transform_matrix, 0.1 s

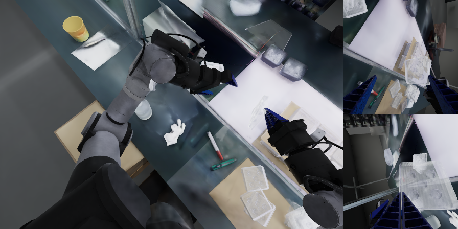R 480 97 263, 53 77 -35, -28 -24 -93, 4. L 439 255 248, 63 -52 -58, 38 -44 81, 102. Camera 139 201 751, 18 21 -96, 74 -67 0
right matrix: 0.798 -0.276 0.535 0.480 -0.596 -0.238 0.767 0.097 -0.085 -0.931 -0.355 0.263; gripper: 0.004
left matrix: 0.681 0.376 0.628 0.439 0.727 -0.444 -0.524 0.255 0.082 0.814 -0.576 0.248; gripper: 0.102

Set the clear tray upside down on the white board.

right matrix: 0.835 -0.180 0.520 0.482 -0.548 -0.361 0.755 0.098 0.052 -0.915 -0.400 0.243; gripper: 0.000
left matrix: 0.689 0.339 0.641 0.424 0.697 -0.554 -0.455 0.286 0.201 0.760 -0.618 0.245; gripper: 0.103
